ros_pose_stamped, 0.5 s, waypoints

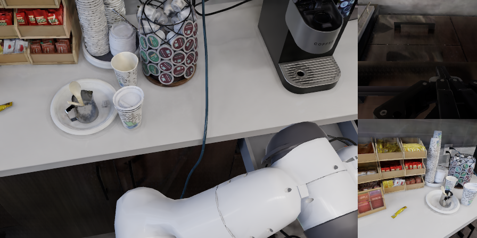R 211 -524 -135, 46 3 -89, -7 100 0, 0. Camera -212 -27 1107, 55 -8 -83, -14 -99 0
pose: {position: {x: 0.2105, y: -0.5242, z: -0.1349}, orientation: {x: -0.032, y: 0.971, z: 0.010, w: 0.236}}
gripper: {position: 0.0005}

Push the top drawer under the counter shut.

pose: {position: {x: 0.3130, y: -0.5231, z: -0.1339}, orientation: {x: -0.021, y: 0.971, z: 0.005, w: 0.239}}
gripper: {position: 0.0000}
